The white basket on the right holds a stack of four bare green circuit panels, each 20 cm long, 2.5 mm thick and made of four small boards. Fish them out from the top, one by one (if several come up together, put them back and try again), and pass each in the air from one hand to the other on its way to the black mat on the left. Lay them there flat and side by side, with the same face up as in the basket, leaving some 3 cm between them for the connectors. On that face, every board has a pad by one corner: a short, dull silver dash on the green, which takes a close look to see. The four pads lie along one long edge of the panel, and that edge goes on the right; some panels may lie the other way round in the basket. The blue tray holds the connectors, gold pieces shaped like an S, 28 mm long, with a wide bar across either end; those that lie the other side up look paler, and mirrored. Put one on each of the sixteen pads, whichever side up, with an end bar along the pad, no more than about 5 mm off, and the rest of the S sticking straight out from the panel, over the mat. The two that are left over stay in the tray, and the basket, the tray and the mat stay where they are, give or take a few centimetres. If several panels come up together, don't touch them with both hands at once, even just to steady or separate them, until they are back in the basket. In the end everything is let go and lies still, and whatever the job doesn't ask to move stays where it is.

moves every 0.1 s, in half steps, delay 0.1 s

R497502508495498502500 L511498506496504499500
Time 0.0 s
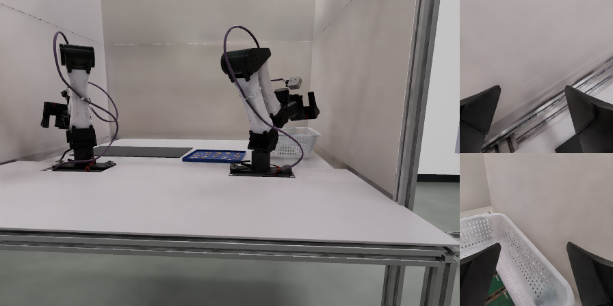C510 R577506531565475571572491431094 L314521540420495560559516579095

R495506513490494505500 L521496512493510495500
R492510529479490512500 L543490524486520491500
R487506544471484515500 L562484535479530486500
R484504558464478517500 L577488546470536483500
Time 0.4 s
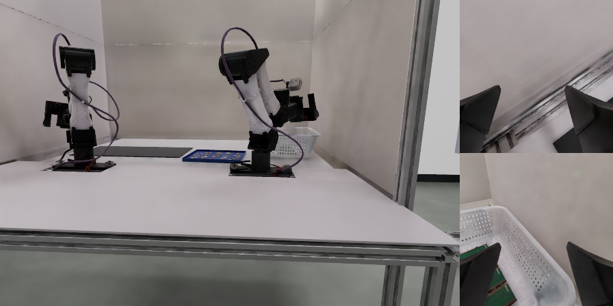C510 R576508532565482574573490433094 L318520541422498563562517577095

R481518561457476521500 L583500553461542478500
R481536559449476524500 L588518550454544475500
R477542558446476526500 L590526547450544474500
R476540557446476526500 L593520543454544473500
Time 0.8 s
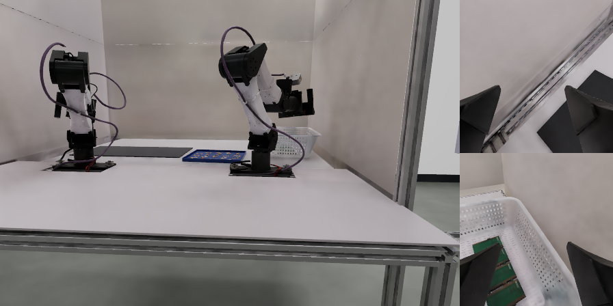C510 R574508541557501582581487443094 L329515549436511576576521561095

R474538555447476524500 L595508542458544475500
R473534552449474524500 L594502540463542474500
R474532550450474522500 L596500540463542474500
R474528548452474523500 L597498538464542475500
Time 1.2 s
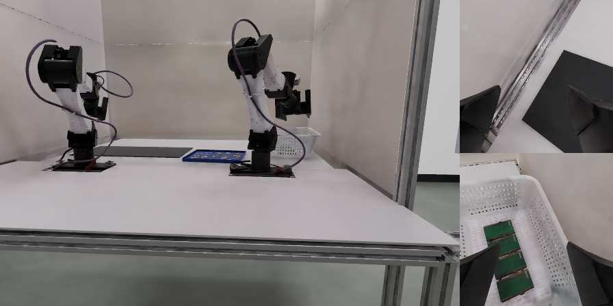C510 R571513550546528584589486456094 L341514555455532583589523539095

R472526549452474521500 L597494538464542475500
R470524549454474522500 L599488537466542475500
R469524546453474524500 L599486537467542473500
R470522542453474524500 L598484535469542474500
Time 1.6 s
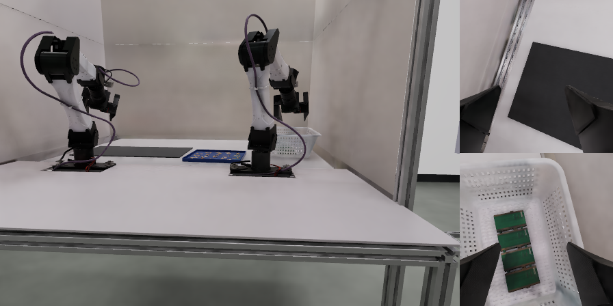C510 R569516559532552579594488469094 L354513562475551583597519517095

R470520536457476521500 L591486530471540475500
R472516524466480518500 L576488520478532479500
R473514516471482515500 L567488515481528481500
R476508513474484512500 L559486512484524484500
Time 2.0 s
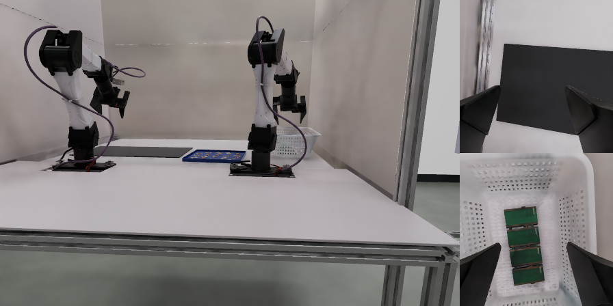C510 R566520566519569570598493480094 L365512567494563577599511498095

R481502517480484510500 L554482515488522485500
R483500517484486509500 L548482515490520486500
R485500512487488508500 L541482510491518488500
R488496509489490507500 L533482509495514490500
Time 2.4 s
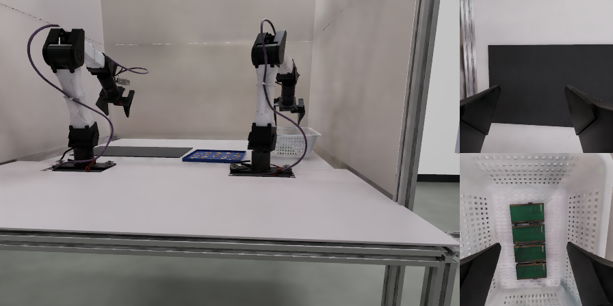C510 R565522568512577563599497486094 L370512569504569572599506489095

R488492511492490506500 L533482509496514492500
R489492513492490506500 L533482509496514492500
R488492515494490504500 L534480512496514492500
R488494517494490504500 L531480513497514490500
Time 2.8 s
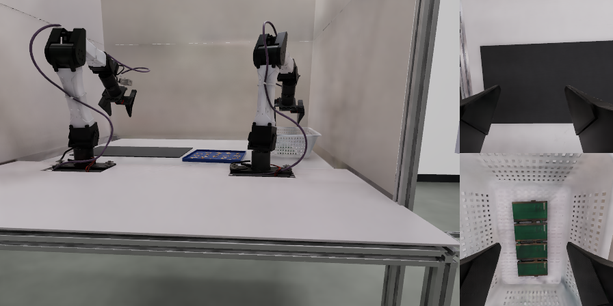C510 R564522569508580559599499488094 L373511570508572569599503485095

R490494511495492502500 L526480509498510493500
R492490510497492503500 L521482507500508494500
R493488508499494502500 L518482504502508494500
R495488507502494501500 L515482505504506495500
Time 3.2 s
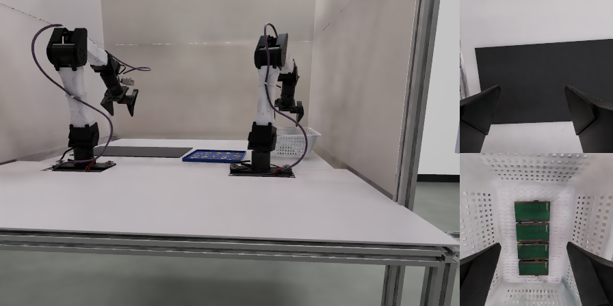C510 R563523570506582556599500490094 L375511571511573567599501483095

R495488507 L513482507504506495500
R495488507 L513482507503506497500
R497488508 L511482506503506497500
R497490508 L509488505
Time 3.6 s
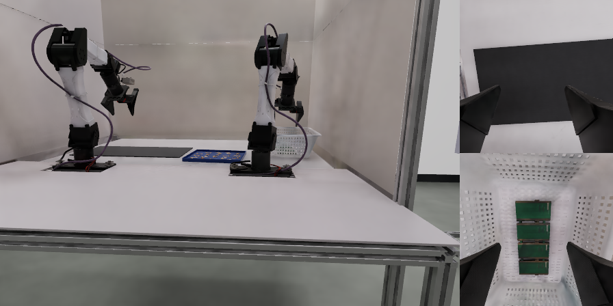C510 R563523570505582556600500491094 L376510571513573567598500482095

R499494504 L506498502
L503502499
hold
hold
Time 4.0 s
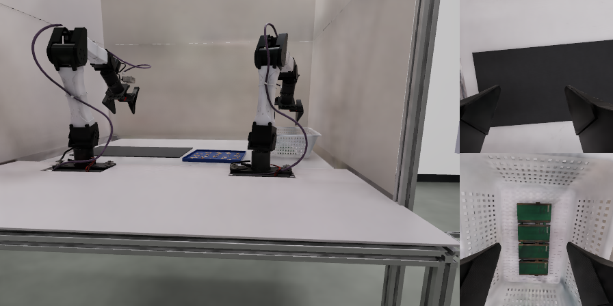C510 R563521571504582557600500493094 L377509571515572568598498480095

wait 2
R499512491
R498524482502502501500
R496548464504502499500
R493564447509504499500
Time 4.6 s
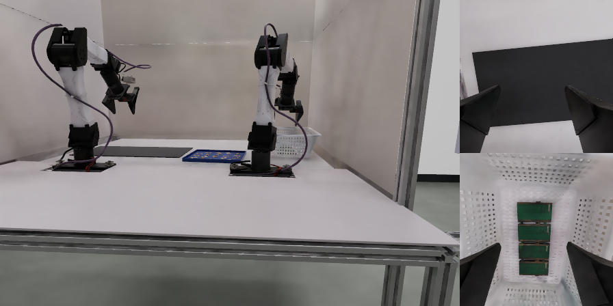C510 R562524569503583556600501493094 L377509571515572567598499479095

R495546454514504496500
R505530462522504493500
R514524473526506492500
R511534468524506493500
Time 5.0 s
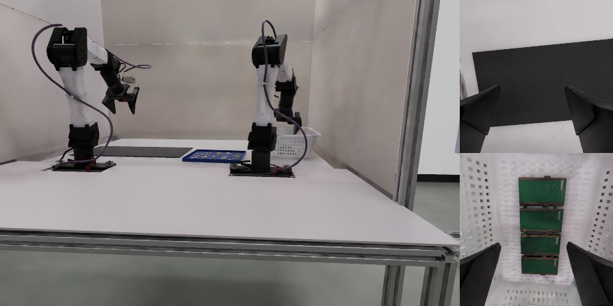C510 R559536560502583555600503492094 L377509571515572567598499479095

R512522479519504494500
R512514489517502493500
R514508496518502491500
R510512489515502493500
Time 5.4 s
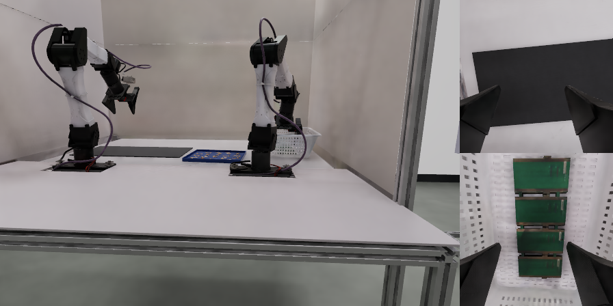C510 R558542555503581559600503491094 L377509571515572567598499479095

R509514486513504494500
R510508491513504494500
R512498496512504496500
R511498498512504496500
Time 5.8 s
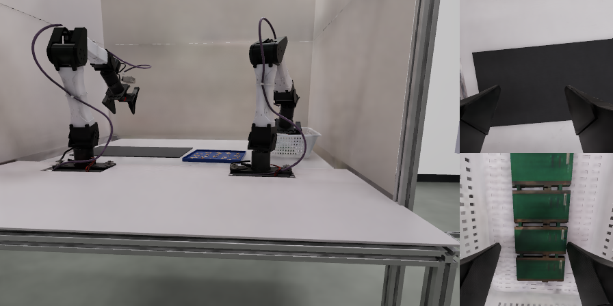C510 R558546553504580560600502491094 L377509571515572567598499479095

R511500498510502495500
R510506497510502497500
R508504496508502496500
R510502497508502496500
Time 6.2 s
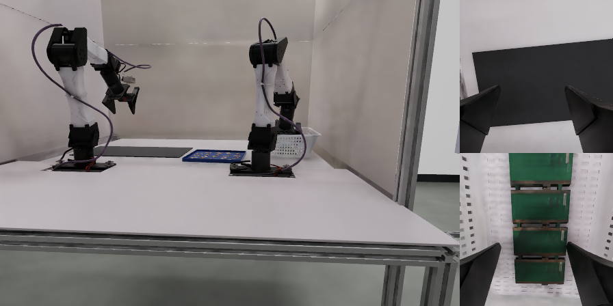C510 R558547553504579562600502491094 L377509571515572567598499479095

R508504496507504498500
R508504494505504498500
R506506494
R507506492
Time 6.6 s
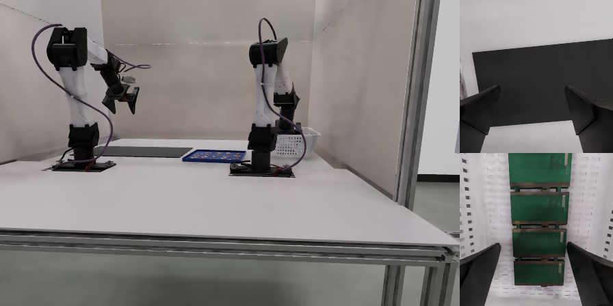C510 R559547553505578563600501491094 L377509571515572567598499479095

R507506492
R507506492
R507506492
R505506491
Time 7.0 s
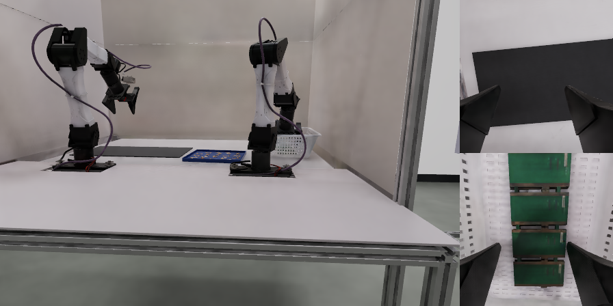C510 R559547554505577564600501491094 L377509571515572567598499479095

R503504491
R503506491
R503506491
R503506491
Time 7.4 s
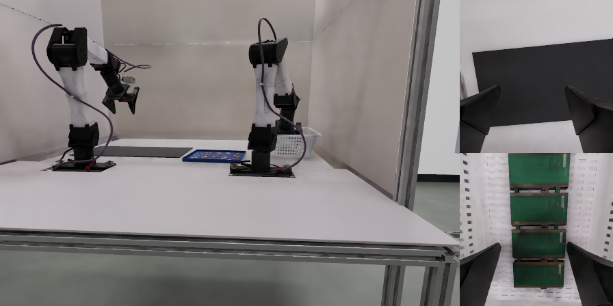C510 R559547554505575566600501491094 L377509571515572567598499480095

R501504492
R501504492
R501504492
R501504492
R501504492
R501504492
R500504494
R500504494
R498504493
R497502497
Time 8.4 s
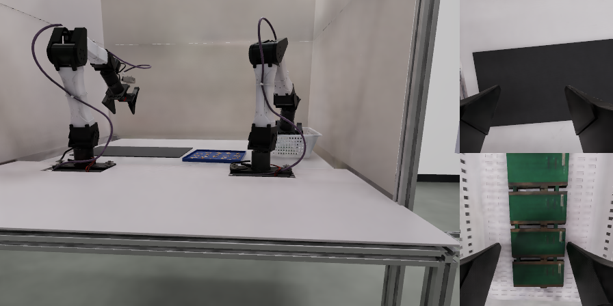C510 R560548552506577564599501489094 L376509571515572567598499480095

R497492514506496500500
R498486523509494499500
R498484523511494500500
R498484523511496500500
R498486523509496499500
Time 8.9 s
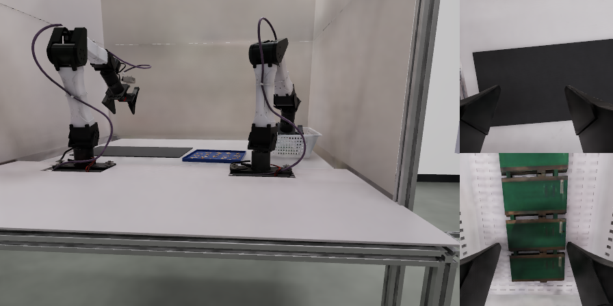C510 R560550550507579561599501488094 L376509571515572567598499480095

R499486521509496499500
R499488515506496500500
R500490511
R502492507
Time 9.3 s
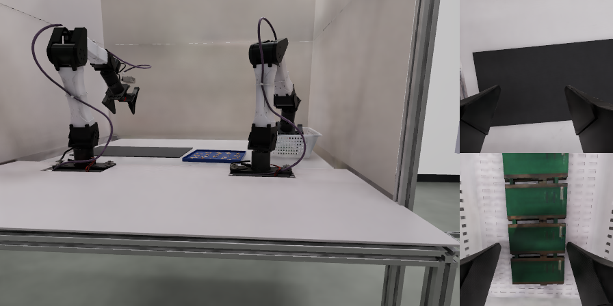C510 R559549551506577563599501489094 L376509571515572567598499480095

R502496505
hold
hold
hold
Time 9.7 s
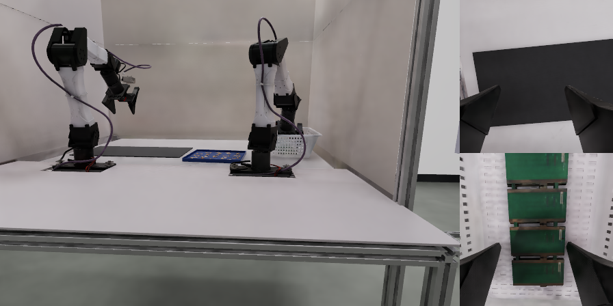C510 R560548552506576564599501490094 L376509571515572567598499480095

hold
R504496499
R506490500
R508490501
R508496496
R504508489
R501516485493500502500
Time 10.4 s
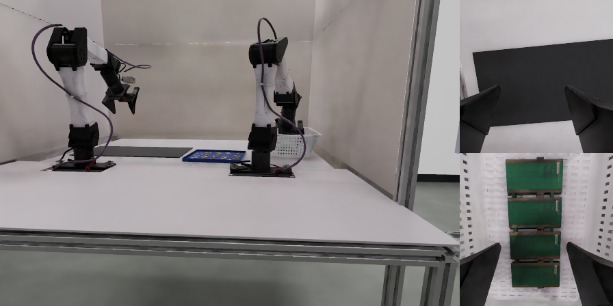C510 R561545555506575566600500490094 L376509571515572567598499480095

R502520484493502502500
R500522483493502502500
R499522485493502502500
R499522485493502502500
R499522485493502502500
R500522483493502502500
R500520483493502502500
R499520485493502502500
R501518485
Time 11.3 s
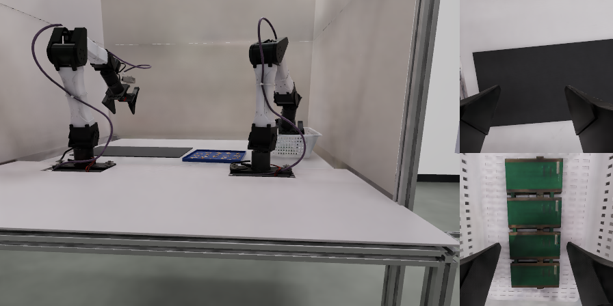C510 R561546554506575566600500490094 L376509571515572567598499480095

R500514487
R503508491
R502502494
hold
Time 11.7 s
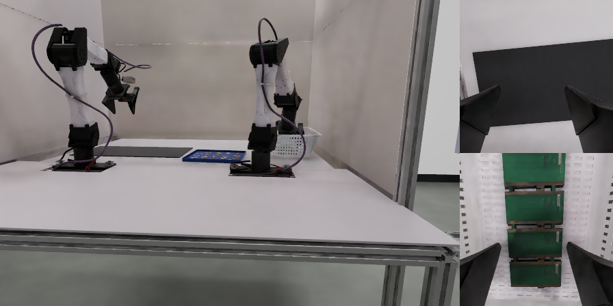C510 R561548553506576564599501490094 L376509571515572567598499480095

hold
hold
hold
R500498500500500500495
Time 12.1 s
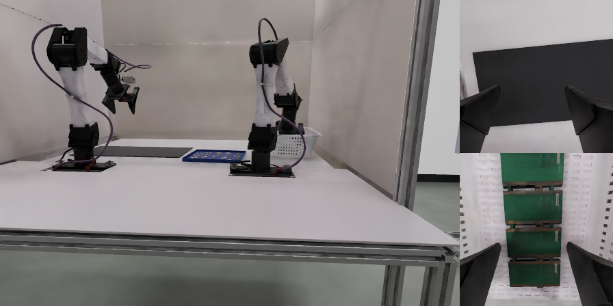C510 R561548553506577564599501489094 L376509571515572567598499480095

R500498500500500500495
R500498500500500500490
R500498500500500500490
R500498500500500500490
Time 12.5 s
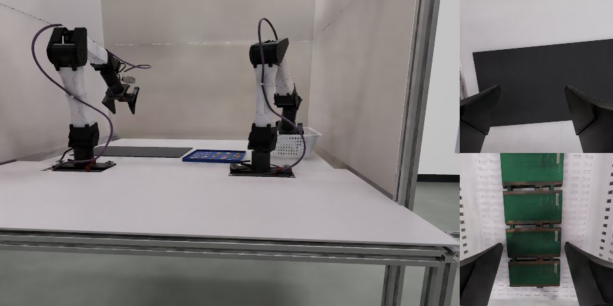C510 R561548553506577564599501489086 L376509571515572567598499480095

R500498500500500500490
R498498499500500500490
R498498499500500500490
R498498499500500500495
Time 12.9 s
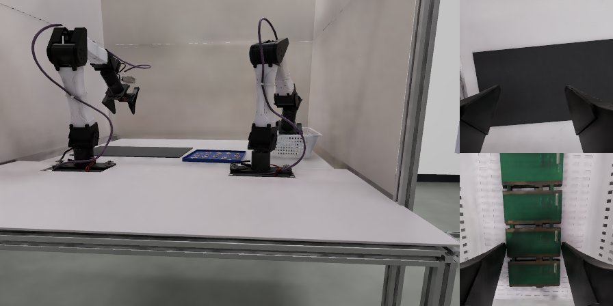C510 R561548553507577564599501489078 L376509571515572567598499480095

R498498499500500500495
R500486500500500500495
R498476499500500500505
R498452499
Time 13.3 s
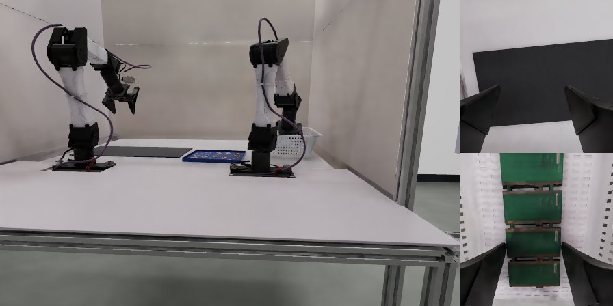C510 R561548552506577564599501489078 L376509571515572567598499480095

R501428503
R505420510
R506424513505498498500
R504450508
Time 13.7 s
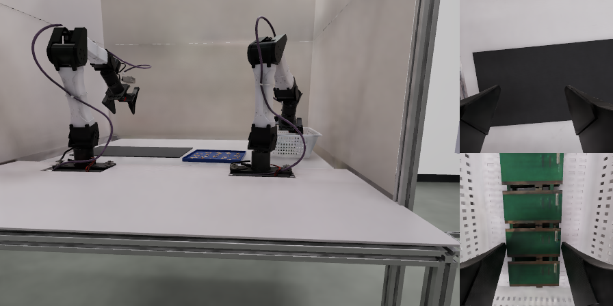C510 R561541552506577563599501489078 L376509571515572567598499480095

R501472504
R502480507
R505480510
R505476515507500498500
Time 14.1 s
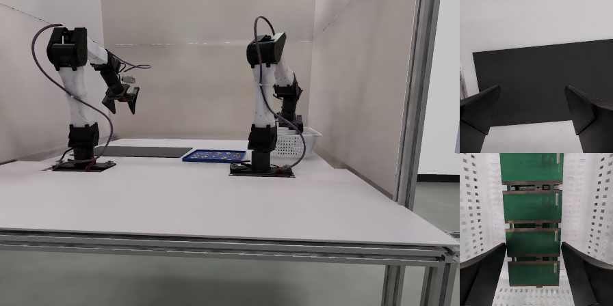C510 R560539551505579561599502489078 L376509571515572567598499480095

R507476515510500497500
R507476515510500497500
R504482512507500498500
R503486510
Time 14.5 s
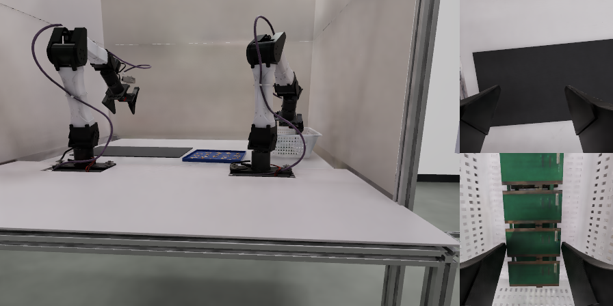C510 R561537552506578562599501489078 L376509571515572567598499480095

R501492509
R499498504
hold
hold
R497482503 L518502498498496499500
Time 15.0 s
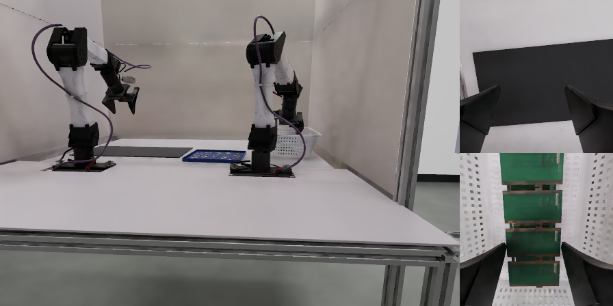C510 R561536552506577563599501490078 L376509571515572567598499480095

R493466502 L537502498494494500500
R485438499502498501500 L563502495490490499500
R477422494502496501500 L577504493484486498500
R468422489 L576516489477480498500
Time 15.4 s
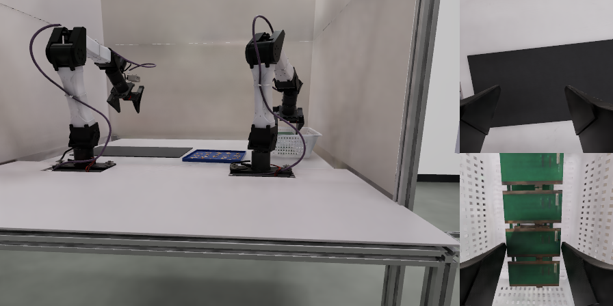C510 R562529554508574566599499490078 L384507571516572568598499478095

R451444483494496504500 L575530486473476499500
R431466478491494507500 L572536483470472500500
R420484474489496507500 L572532481470472502500
R442496473489500507500 L545526486476476502500
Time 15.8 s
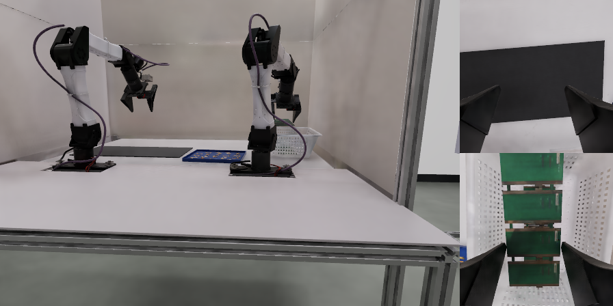C510 R556517554506571570600498494078 L399506571515576563598496482095

R439506474490502503500 L544526484475476504500
R432516472490504503500 L545530482475474504500
R415526470490502503500 L564528482473474505500
R432532472489502502500 L551530482475480504500
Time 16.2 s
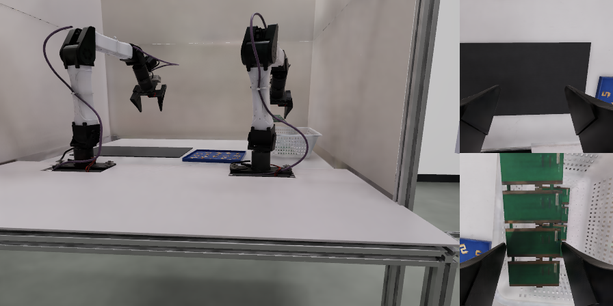C510 R546513553503570572600499497078 L410506570512580558599494489095

R438534472489506502500 L547532481475478506500
R438534472489508500500 L545532480474476508500
R422536468490506499500 L562526482474476508500
R439530474492506499500 L547530481476482508500
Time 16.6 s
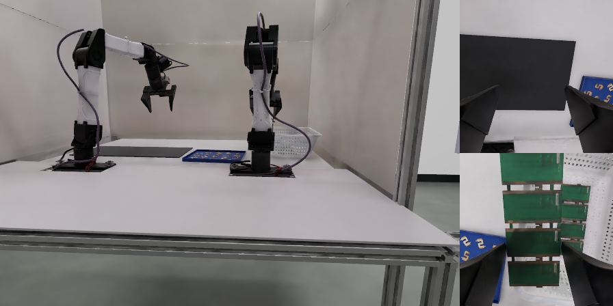C510 R533513551499570572600500501078 L422506570510584553600491495095

R447526477492510497500 L542534477475480510500
R448530479492512497500 L538532477474478512500
R432534476493510495500 L553528481473478510500
R448532479493508495500 L540532478477482511500
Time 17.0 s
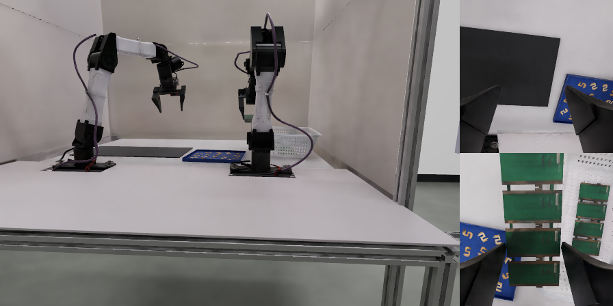C510 R521513549497569572600501504078 L433506570508587548599490501095

R454526480495510496500 L520536473476484513500
R453524483496512494500 L502534475478484514500
R435526481498510493500 L509526482481486512500
R449526482496508494500 L504528482485490514500
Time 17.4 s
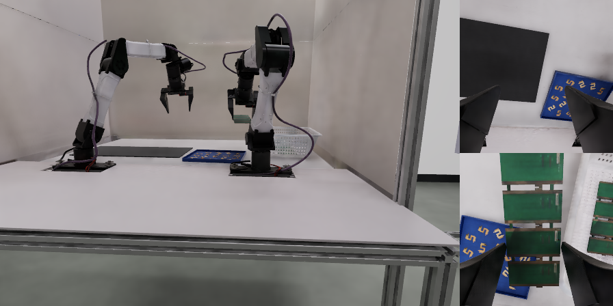C510 R510513547495568573600501507078 L441507569507590543599490507095

R457528485496512492500 L494532481485492514500
R458528487496514492500 L483534481486494514500
R437530486497512490500 L479528488489494513500
R451528489497510490500 L480526491490494511500
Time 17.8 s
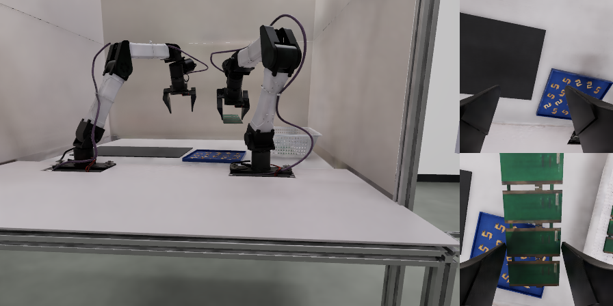C510 R498513544493567573600501509078 L444507567506591541599490508095

R455522495501514492500 L482526491490494511500
R453512500505514491500 L483526494492496512500
R434508500505512491500 L487520495495496509500
R448508503505510493500 L492510499498498506500
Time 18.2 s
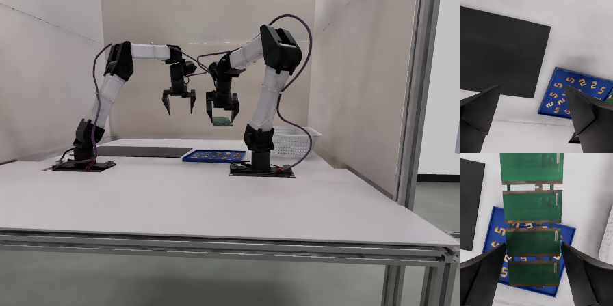C510 R488516541492568573599500511078 L442510566502593537599494510095

R451510508505512493500 L494500500
R450514510507512492500 L496500501
R430514511508510490500
R444516508507508492500
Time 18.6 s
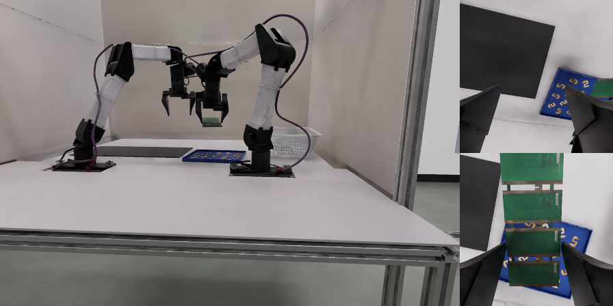C510 R477517541492568573599500512078 L441510566500593537599496511095

R447514511509510493500
R447512513511510493500
R428512513511508493500
R442514509509508493500
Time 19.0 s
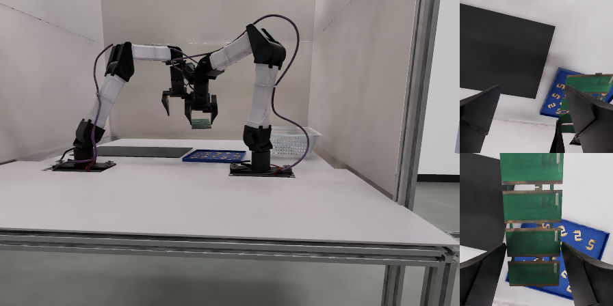C510 R466518541491567574599499513078 L441510566500593537599496511095

R451516508509508493500
R460512511509510493500
R457512513510510491500
R457514508510508491500
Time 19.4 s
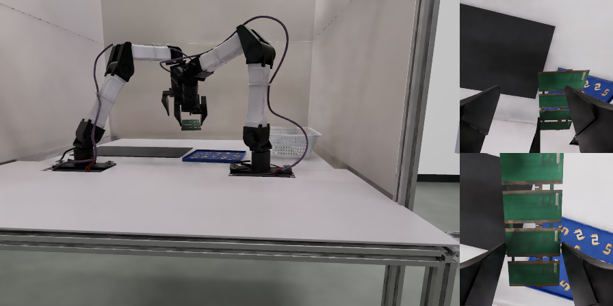C510 R456519541490566574599499514078 L441511566500593537599496511095

R468516506508508490500
R483514507508508490500
R488512509508508490500
R491512507508508490500
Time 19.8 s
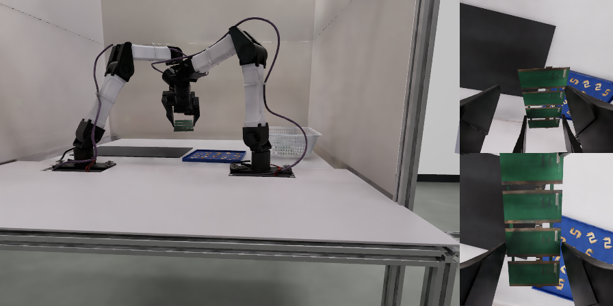C510 R449520541489565575599499515078 L441511566499593537599496511095

R490514505508508490500
R490514505506508489500
R490514505506508489500
R492514506506506489500
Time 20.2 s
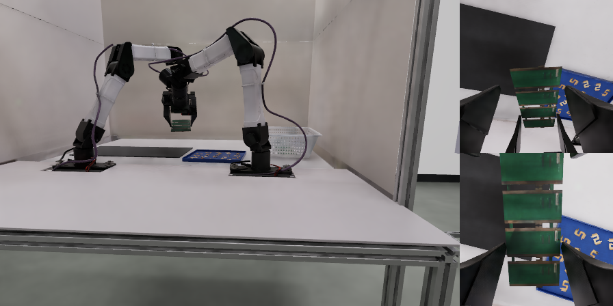C510 R446520541489565576599500515078 L442511566500593537599496511095

R501516504507506487500
R508518503505506487500
R509516503507508487500
R509516503507508487500
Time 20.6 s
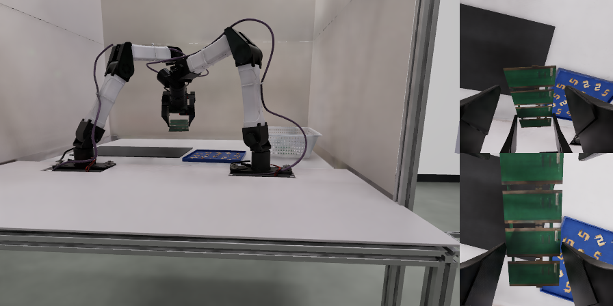C510 R444520542488564576599500515078 L442511566500593537599496511095

R509516503507508487500
R509516503507508487500
R509514503504506489500
R509506503503506492500
